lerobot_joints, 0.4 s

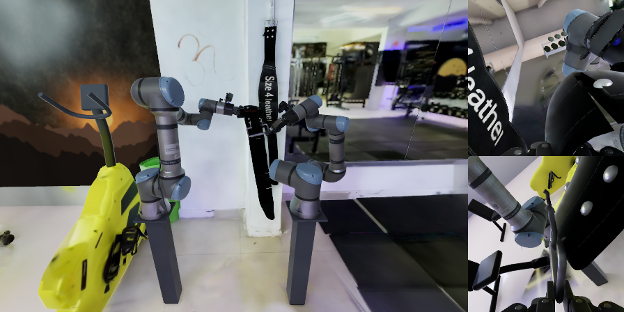R joints 44 17 -131 -97 66 55, 163 -207 1021, -27 85 -46, 80 -7 -59, 12. L joints -107 -94 -113 -13 19 -304, 379 -135 1088, -4 -98 -21, -95 10 -30, 13. Camera -843 -76 1275, 93 5 -35, 4 -100 -4
{"right_j1.pos": 44.3, "right_j2.pos": 17.0, "right_j3.pos": -130.5, "right_j4.pos": -96.8, "right_j5.pos": 66.5, "right_j6.pos": 55.0, "right_grip.pos": 14, "left_j1.pos": -107.1, "left_j2.pos": -94.3, "left_j3.pos": -112.6, "left_j4.pos": -13.2, "left_j5.pos": 19.1, "left_j6.pos": -304.0, "left_grip.pos": 14}

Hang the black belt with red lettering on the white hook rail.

{"right_j1.pos": 44.9, "right_j2.pos": 12.3, "right_j3.pos": -129.8, "right_j4.pos": -85.1, "right_j5.pos": 70.0, "right_j6.pos": 74.9, "right_grip.pos": 0, "left_j1.pos": -107.1, "left_j2.pos": -94.3, "left_j3.pos": -112.6, "left_j4.pos": -13.2, "left_j5.pos": 19.1, "left_j6.pos": -304.0, "left_grip.pos": 0}
